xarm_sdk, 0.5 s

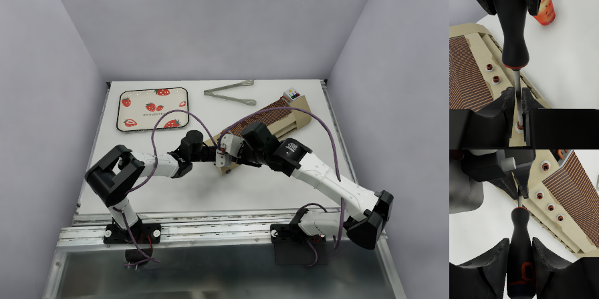R 226 -109 215, 50 38 -78, 87 -20 46, 26. L 268 -77 142, 11 -98 -16, -85 -1 -52, 6. Camera -189 -6 958, 50 -3 -86, -1 -100 3
right.set_servo_cartesian([226.0, -109.3, 215.4, 149.5, -25.5, 91.4])
right.set_gripper_position(252)
left.set_servo_cartesian([268.2, -77.0, 142.2, -107.5, -57.0, -159.0])
left.set_gripper_position(55)

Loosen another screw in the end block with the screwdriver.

right.set_servo_cartesian([227.4, -99.5, 219.8, 144.5, 14.1, 147.9])
right.set_gripper_position(0)
left.set_servo_cartesian([264.6, -77.2, 144.7, -106.4, -57.0, -161.4])
left.set_gripper_position(33)
